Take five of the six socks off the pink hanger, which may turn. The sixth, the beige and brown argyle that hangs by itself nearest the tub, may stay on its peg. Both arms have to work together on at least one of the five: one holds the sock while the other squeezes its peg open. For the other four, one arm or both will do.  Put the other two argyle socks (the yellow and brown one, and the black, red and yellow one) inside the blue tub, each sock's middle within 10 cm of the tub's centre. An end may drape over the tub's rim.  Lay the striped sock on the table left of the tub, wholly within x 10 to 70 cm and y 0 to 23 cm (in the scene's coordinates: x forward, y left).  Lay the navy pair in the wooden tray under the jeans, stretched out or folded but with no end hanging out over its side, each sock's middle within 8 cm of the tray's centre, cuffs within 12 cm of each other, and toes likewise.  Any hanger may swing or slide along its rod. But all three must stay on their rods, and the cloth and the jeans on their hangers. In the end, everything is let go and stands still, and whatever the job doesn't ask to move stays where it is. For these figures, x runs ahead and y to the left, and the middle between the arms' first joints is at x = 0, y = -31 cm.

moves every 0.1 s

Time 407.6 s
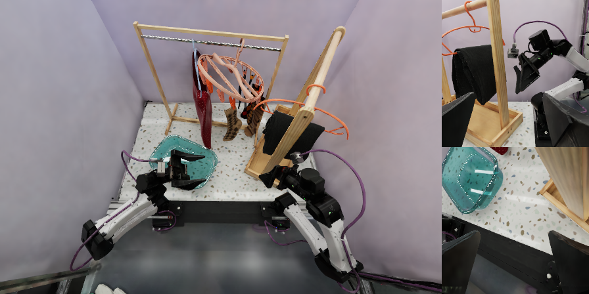C560 R550685318448543574581553526087 L483653315584446504509506401088

L508508511497495505460
L516516522494490510460
L517516523494489510470
L519518530493486512500
L520521536492482514500
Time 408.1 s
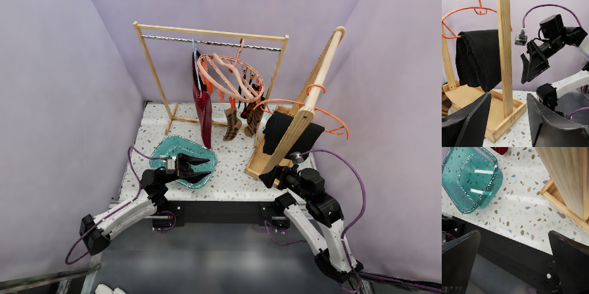C560 R550685317448543574581553526087 L488658319588454512514502401047

L516516531494484511500
R495496500504495498464 L517517532494483513500
R491493501508489497464 L517519535494482514500
R490492501509489497474 L513511529496485511500
R487488504513487496500 L515513531495484512500
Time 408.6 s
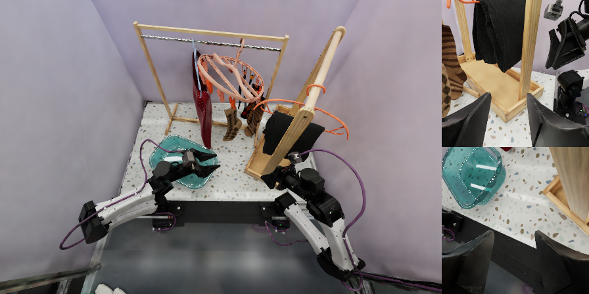C560 R549685317443542571580550534052 L496668331592476532532495405047

R483484506516485496500 L515515533495482512500
R484484506515487497500 L512508526497485509500
R481481512517490497500 L513507528497484509500
R478479518519493497500 L514511532496483511500
R481481520517497498500 L512503526498486508500
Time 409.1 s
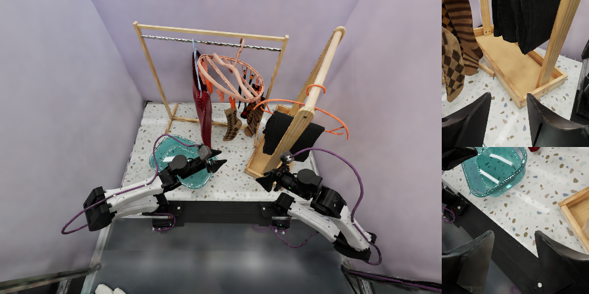C560 R541682315428535560569540560052 L503678341587496549548495413047

R479479531518505498500 L514504527498486509500
R477476538520511498500 L513506528497485509500
R474476535519509498500 L515505527497486508500
R476477536518512498500 L518506531499486506500
R484477538517516500500 L519505533501487503500
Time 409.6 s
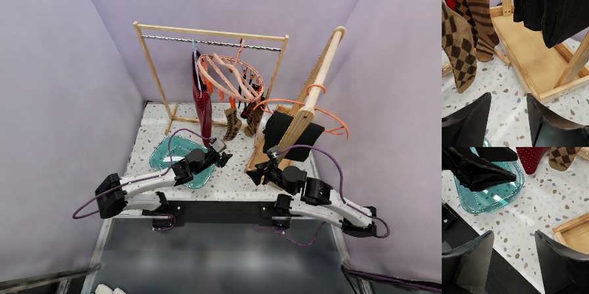C560 R532679324433529568574525562052 L509686351578511562562498422047

R487475537517517501500 L523503536502486500500
R490479528514513501500 L519493529504490497500
R492478526513513501500 L520485530507490493500
R494477526513513502500 L523480532510491490500
R493475527514514502500 L528480539511490488500
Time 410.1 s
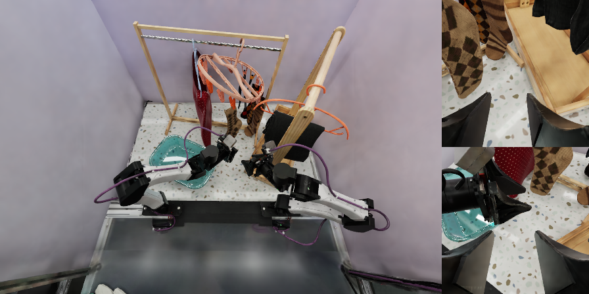C560 R528674334444519581583516554052 L517693362569515571571501430047

R495478523512511502500 L522482532510491489500
R497477523512512502500 L521480533510491489500
R498475522513512502500 L522475534512490487500
R499473525514514502500 L527476541512489487500
R499477521511511501500 L520480533510491489500
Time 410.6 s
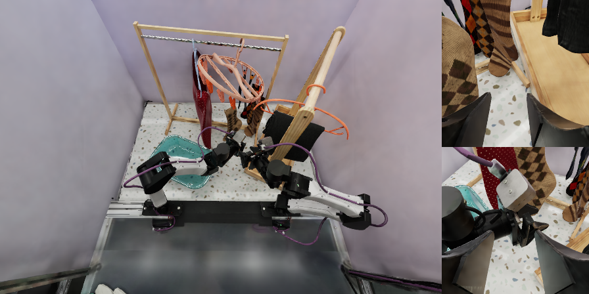C560 R525668341454509588589510546052 L528697373563507577577502437047

R501477522511512501500 L517482534511492489540
R502476523511513502500 L517478537512493488540
R503473526512515502500 L522479544514493486529
R502476521510512502500 L516481535511495489500
R503475521511513502500 L514481534513498488500
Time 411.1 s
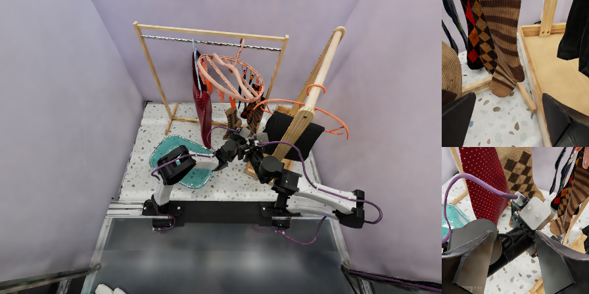C560 R523664349465501594594504535052 L535701386558497582582502442086

R504473520511513502500 L513476533515501487500
R505472520511513503500 L515473535516503485500
R505474518509512502500 L513478531515505487500
R506476513508510503500 L510478519512505490500
R506473512508509504500 L509473508510505491500
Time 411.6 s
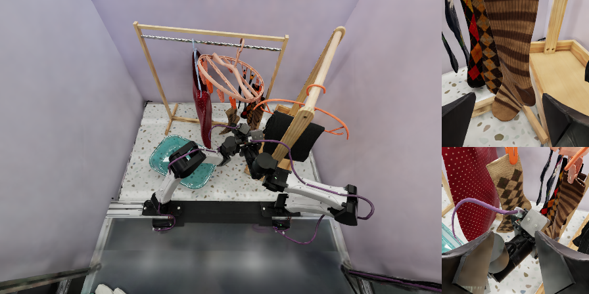C560 R522662355476494597597498524052 L539702397557484581582501442086

R507472512508509504500 L506472501509504493500
R507471512508509504500 L504474499507503494500
R507471511507508504500 L503478500506502495500
R506471509507508505500 L503480500505502496500
R506473508506507504500 L503480501505501496500
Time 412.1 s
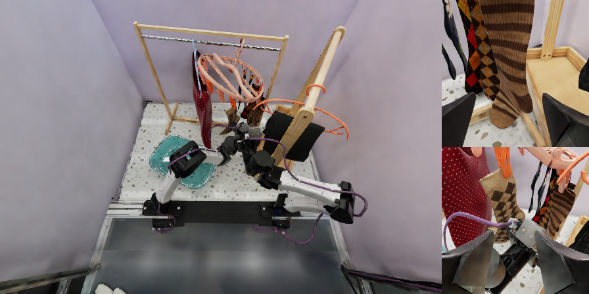C560 R522658359483488598599497516052 L540699397558480579580500441086

R506474508506507504500 L502482501505501496500
R506476508506506504500 L501487501503501497500
R506478506505505504500 L500494500
R505480504504504504500
R505482502503503503500
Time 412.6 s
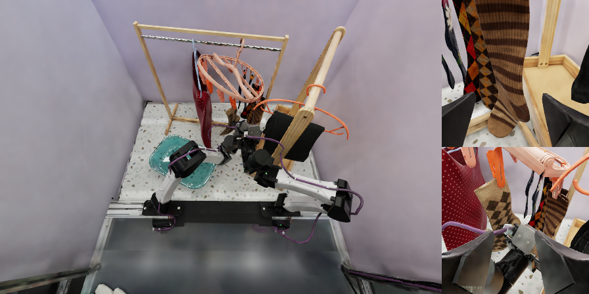C560 R523656361488485598599497511052 L541695397559475577580500439086

R505483501503502503500
R504485501502502503500
R504485501502501503500
R503487501502501503500
R502492501
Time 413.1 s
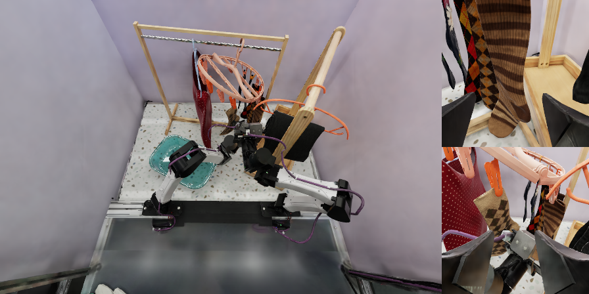C560 R523652362490483598600499510052 L541695398558475577580500440086

R501497500
hold
hold
hold
L503497509503505498500
L507493518505510496500
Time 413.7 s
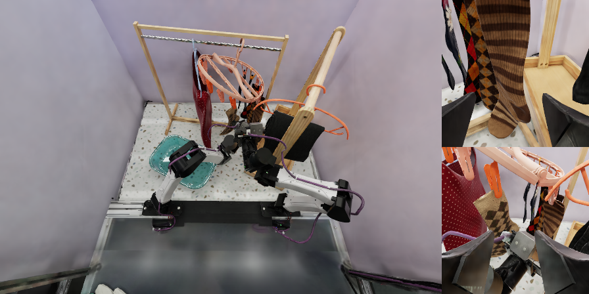C560 R524652362490483598600499510052 L541693398559474576579500438086

L513492526507513494500
L517497529506514494500
L524504523504512497500
L530506517501510499500
L531506515499507500500
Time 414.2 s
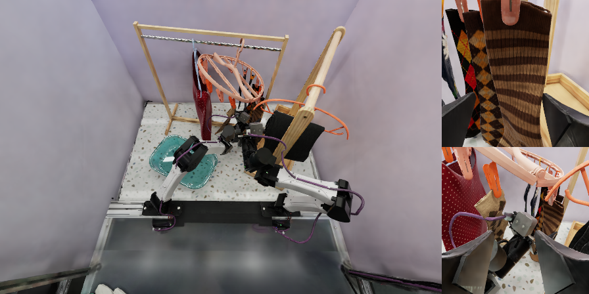C560 R524652362490483598600499510052 L546687411564463567572500431086

L530510517498504501500
L522517512496503503500
L515524506495502504500
L509526501494502505460
L507521499496502503460
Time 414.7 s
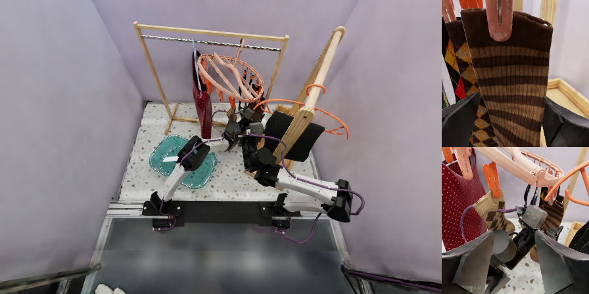C560 R524652362490482598600500510052 L551686415565463566571500430076

L506518499496502502460
L506517499497502502460
L506517499497501502460
L504516500497501502460
L491513490498507502490
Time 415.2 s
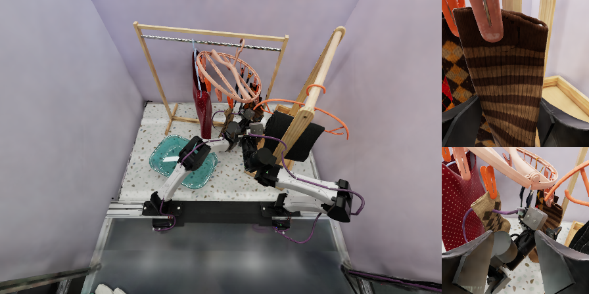C560 R524652362490482598600500510052 L552689415566464566570500429063

L478509481498513502490
L478506479499513502490
R495507513499502500500 L475501475499516502490
R491513526499504500500 L477498470500519502490
R489515529498504499500 L480497469500518501490
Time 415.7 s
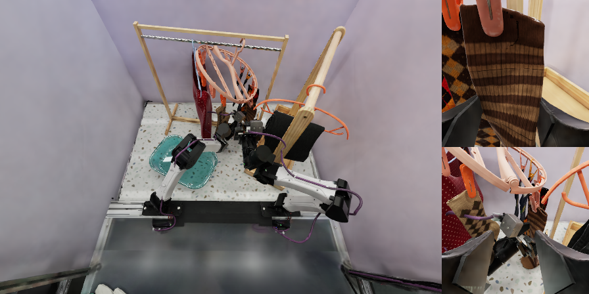C560 R524653366495483598600499505052 L543692409575465556559499419063

R484516531499502501500 L475496472500520501490
R482516528499501502500 L473494478500519500490
R485509527501501505500 L471493479501519500490
R489503519502500506500 L480491481501515500490
R490503516502500505500 L485490481501514500490
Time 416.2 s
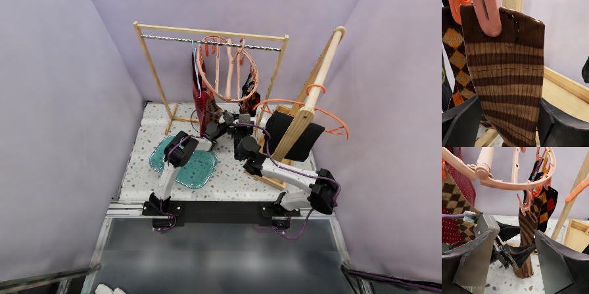C560 R520660376498487599600494501052 L533694406584466542544497410063

R491502513501500505500 L487488482501513500490
R491502514501500505500 L485487483502512500490
R491504513501500504500 L486487485502510500490
R492505511501500504500 L485488488502508499490
R492503510501500504500 L487488489502507499490
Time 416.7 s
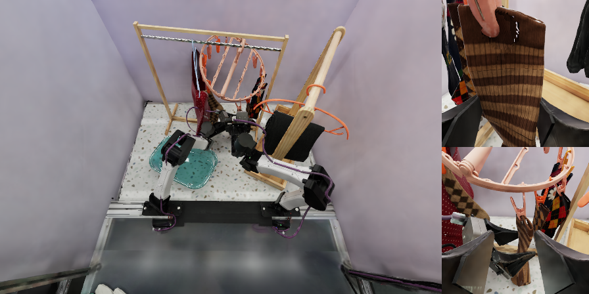C560 R518662381500487599600495499052 L530693403588466532533497406063

R493502510501500504500 L488488488502507499490
R494502509501500504500 L488488489502506499490
R494503509501500504500 L487488490502505499490
R495502506501499504500 L490488491502504499490
R495501504501499504500 L493488492
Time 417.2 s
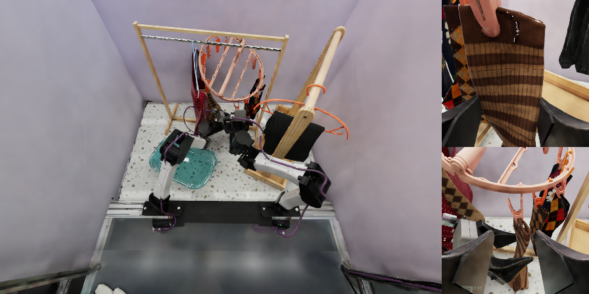C560 R517663384501488599600496498052 L527693402590466527528497404063

R496499502502499504500 L495488493
R496499501502499503500 L495488494
R496499501502499503500 L495488495
R496501502501499503500 L495488495
R496502501 L495489496
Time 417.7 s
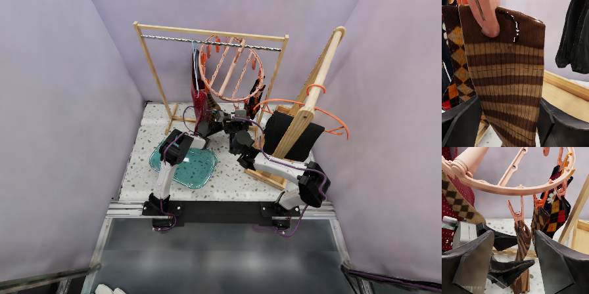C560 R516663384501487599600498498052 L527693401591466525525497403063

R497501501 L496489497
L498491499
L498493501
L499496501
L499497502
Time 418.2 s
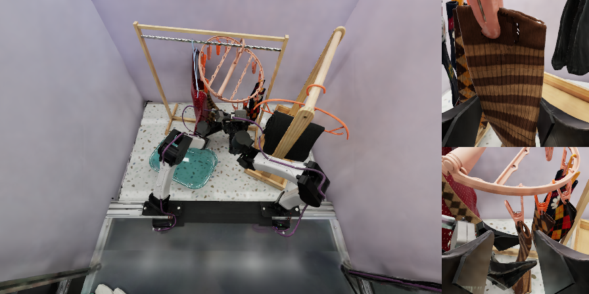C560 R516663384501486599600499499052 L526691400591466524525498403063

L499498501
L499498501
L500498501
L500498501
hold
